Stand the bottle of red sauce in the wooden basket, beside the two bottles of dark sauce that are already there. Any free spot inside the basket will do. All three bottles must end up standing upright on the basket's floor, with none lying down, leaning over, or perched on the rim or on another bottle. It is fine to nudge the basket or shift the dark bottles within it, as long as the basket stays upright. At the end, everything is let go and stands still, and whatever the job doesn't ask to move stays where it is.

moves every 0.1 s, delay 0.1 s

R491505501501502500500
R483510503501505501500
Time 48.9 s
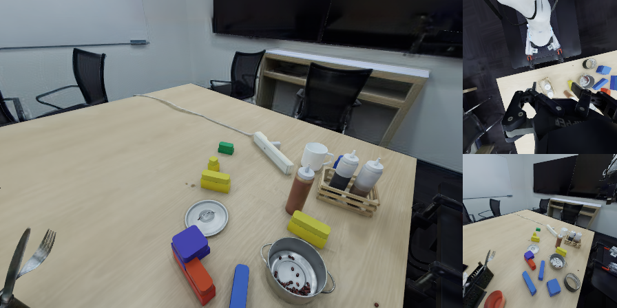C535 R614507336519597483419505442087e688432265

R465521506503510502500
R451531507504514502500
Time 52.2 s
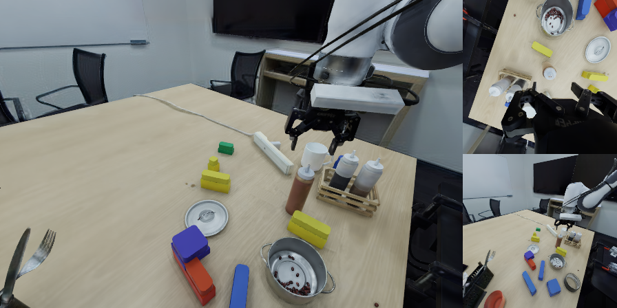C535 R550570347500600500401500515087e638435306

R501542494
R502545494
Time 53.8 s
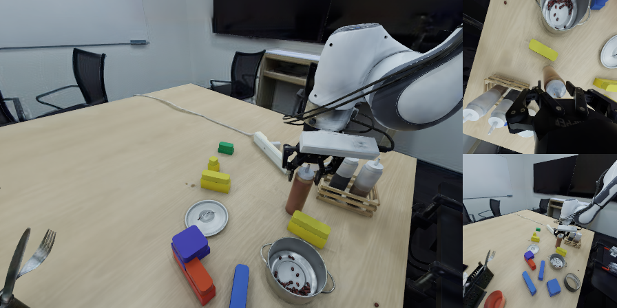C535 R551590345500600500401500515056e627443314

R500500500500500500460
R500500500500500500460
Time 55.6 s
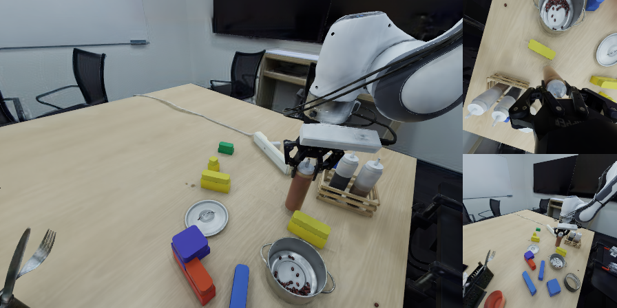C535 R550584345500600501401499516049e630440311

R521400504499510500490
R531401508499511500490
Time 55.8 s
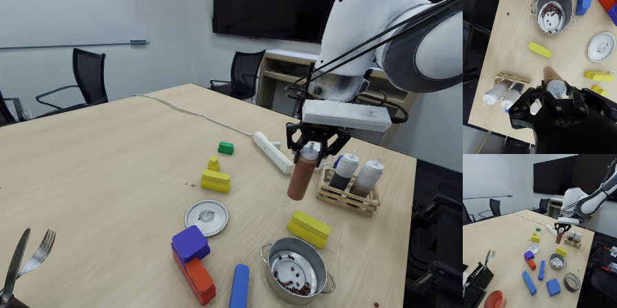C535 R550568347499600501403499523049e638435305

R548415516498511500490
R561428521498511500490
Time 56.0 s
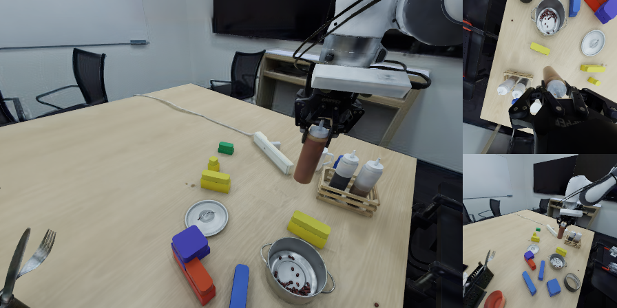C535 R552558349499600502404499527049e644432300

R575452527498511500490
R584471530498511500490
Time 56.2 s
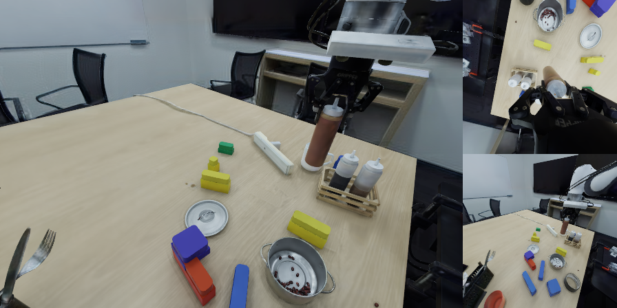C535 R562546355500600502407499536049e653429294

R587485530497510500490
R587492529497510501490
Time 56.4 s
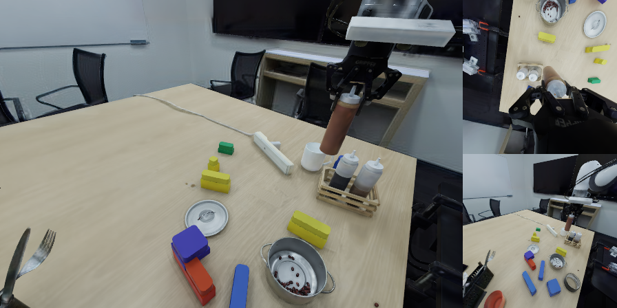C535 R575544361501600502409500542049e658427291

R578494525497509502490
R569493521498507502490
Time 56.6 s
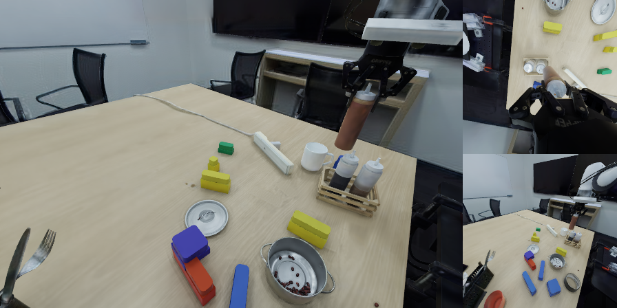C535 R587544367502600501412501548049e662427289

R554492515498505502490
R543491511499504502490
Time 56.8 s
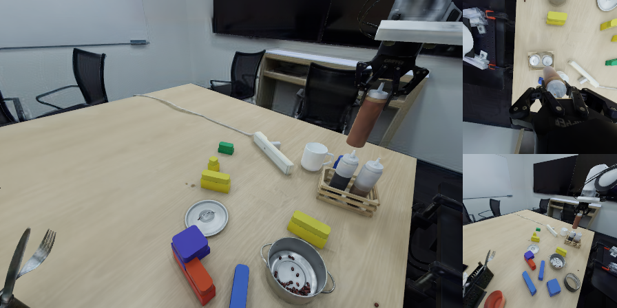C535 R594544370502600501414501551049e664427288

R531491506
R523492502
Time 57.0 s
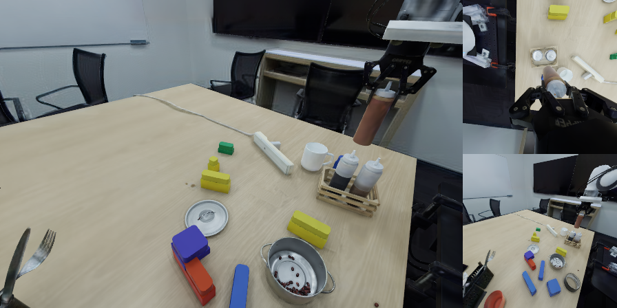C535 R601544373501600500416501555049e666427287

R515492499
R510492497
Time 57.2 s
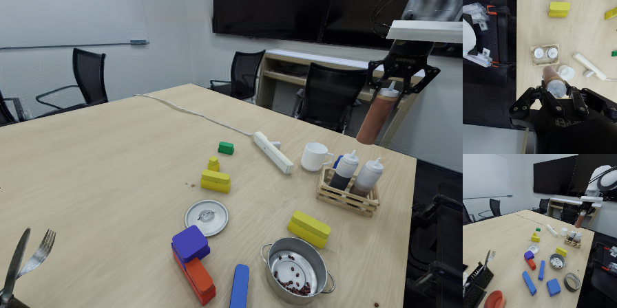C535 R603544374501600500417501555049e666427287

R508492497
R507492497
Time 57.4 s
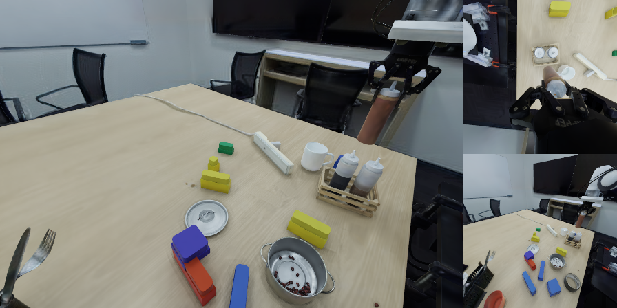C535 R603544374501600500417501555049e667427286

R507492497
R506493496
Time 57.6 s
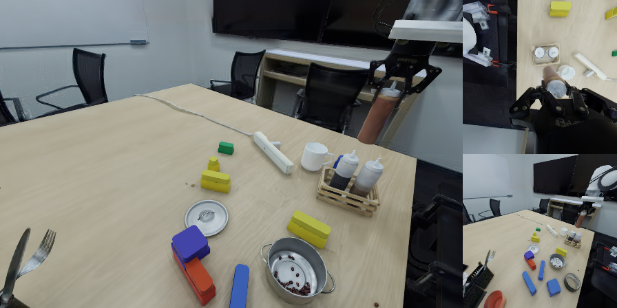C535 R604544374501600500416500554049e667427286

R504495496
R501497496
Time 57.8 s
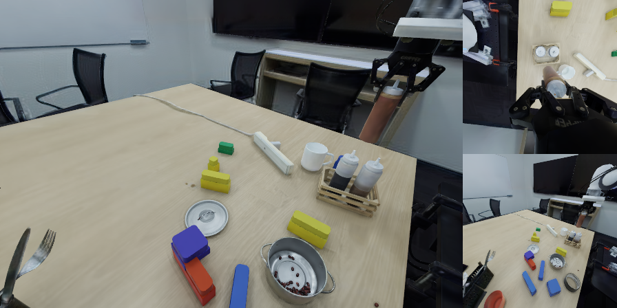C535 R605543374500600501415500553049e668427284

R499499497
R498501498
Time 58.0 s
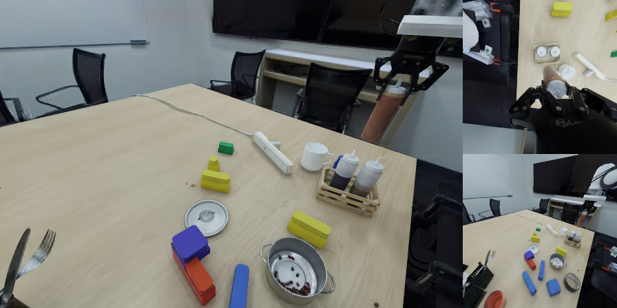C535 R605542373500600500415500553049e668427284

R498501499
R498501500
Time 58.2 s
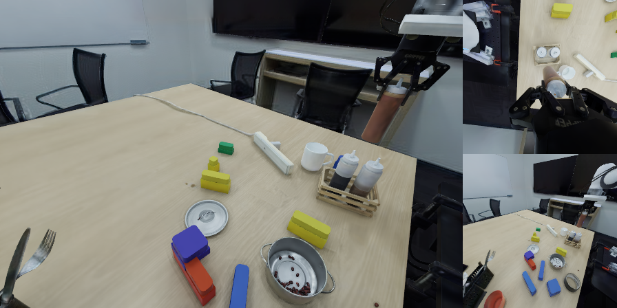C535 R605542373500600500415500553049e669427283

hold
hold
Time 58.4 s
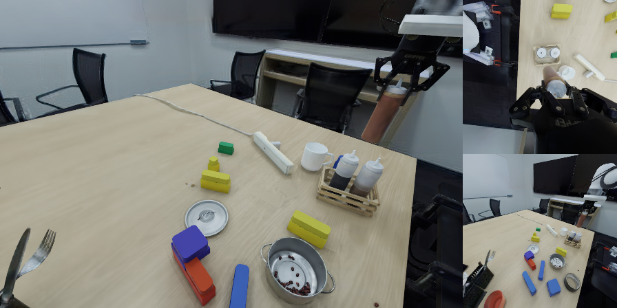C535 R605542373500600500415500553049e668427283

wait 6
R499507501
R498514500
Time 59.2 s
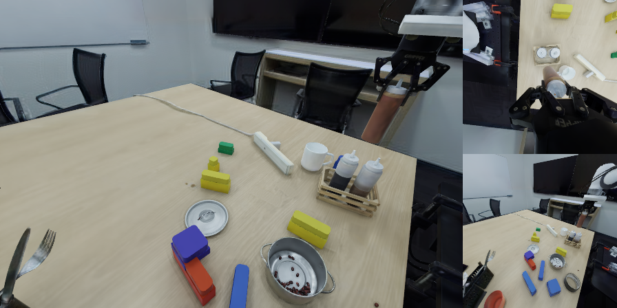C535 R605542373500600500415500553049e668427284

R496527497
R494539495
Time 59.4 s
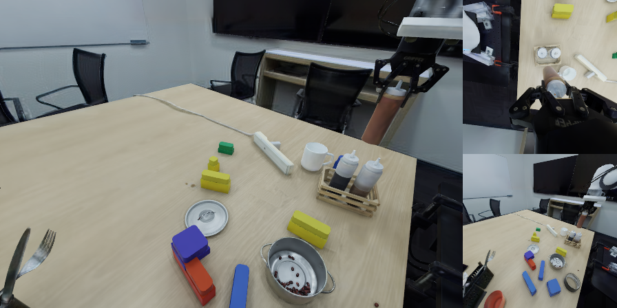C535 R605544372501600499415501553049e667427285

R492550492
R491556489
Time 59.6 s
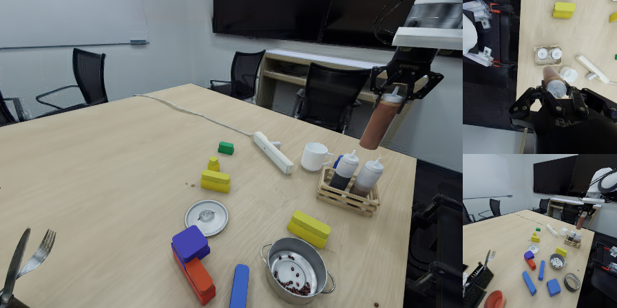C535 R604551371501600499415501552049e665427288

R489554486
R488549484
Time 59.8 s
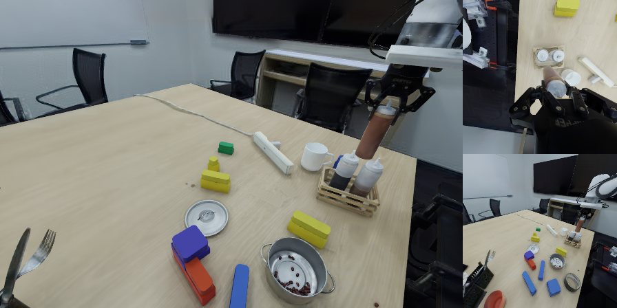C535 R603559370501600498414501552049e662427291

R487539484
R487530485
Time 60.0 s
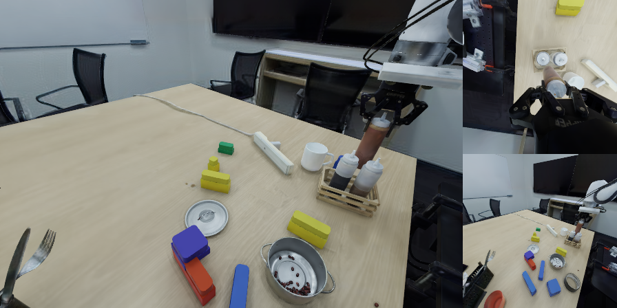C535 R602565368501600498415502552049e660428294

R489522488
R491517491
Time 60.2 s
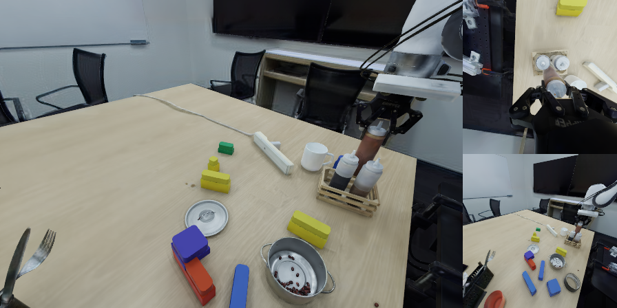C535 R601570365501600498415502552049e657428297

R494513494
R496511496
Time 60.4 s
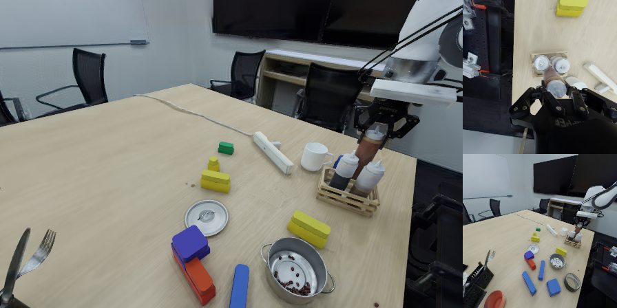C535 R600571365501600498415502552049e656428298

R497511496
R497511496
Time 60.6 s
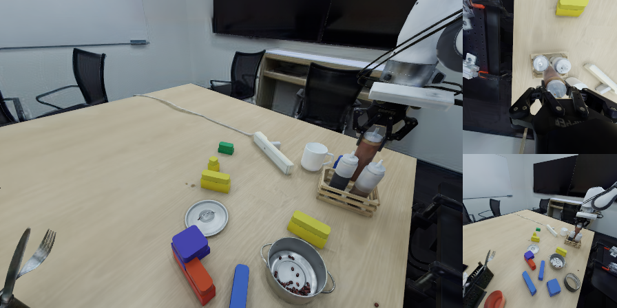C535 R600573365501600498415502552049e655429299

R498513496
R498515497
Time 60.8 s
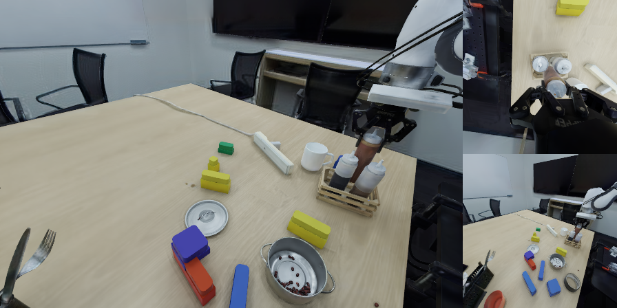C535 R600574365500600498415501552049e655429300

R498519497
R498522498
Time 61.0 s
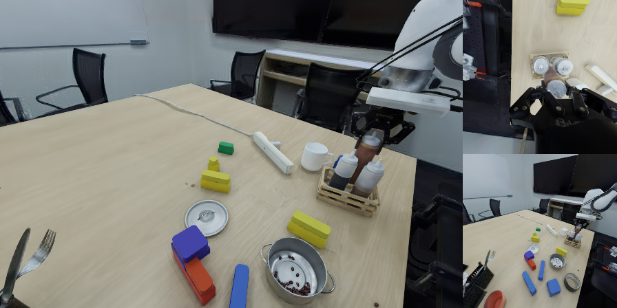C535 R600576365500600498415501552049e653430302

R499524498
R500525499
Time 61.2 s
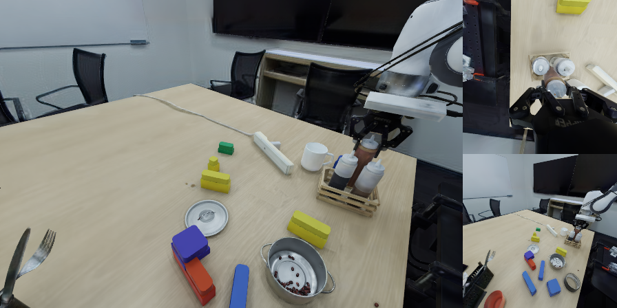C535 R599580365500600498415501553049e652430304

R500524500
R501523500
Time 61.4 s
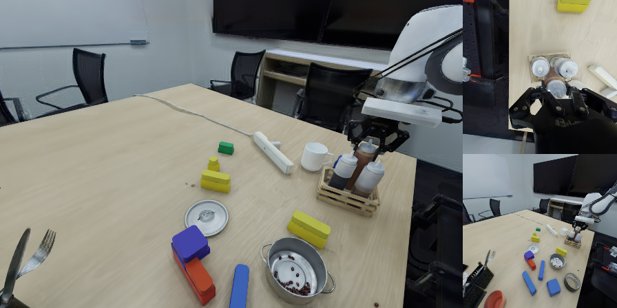C535 R599583364500600498415501553049e650431307

R501519501
R501516501
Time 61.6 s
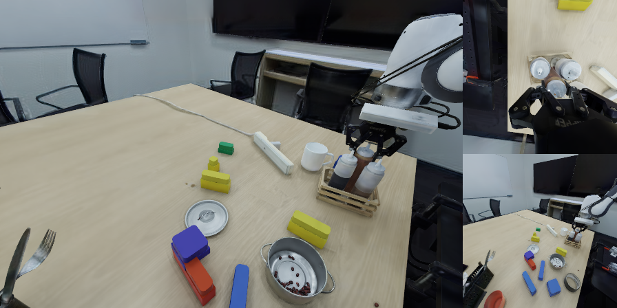C535 R599586364500600498415501553049e648432309

R501512502
R500508502
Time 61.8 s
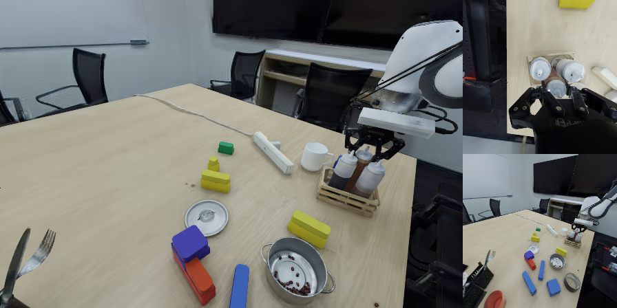C535 R600588364500600498415501553049e647433311

R500505503
R500502503
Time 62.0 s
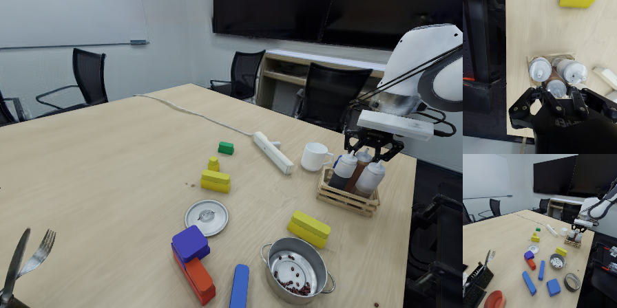C535 R600589364500600498415501553049e647434311

R500501503
R500501503
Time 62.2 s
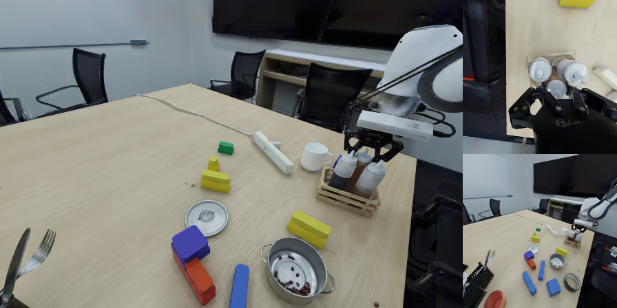C535 R600589364500600498415501553049e647434311

R500501503
R500501502
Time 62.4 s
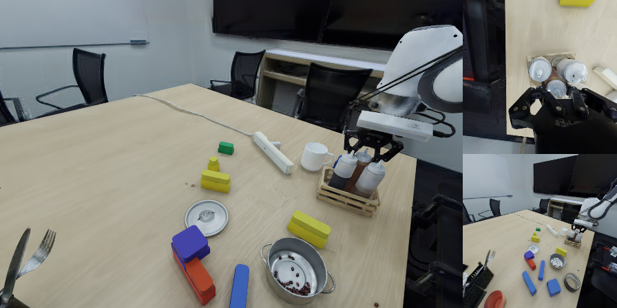C535 R600589364500600499415501553049e647434312

hold
hold
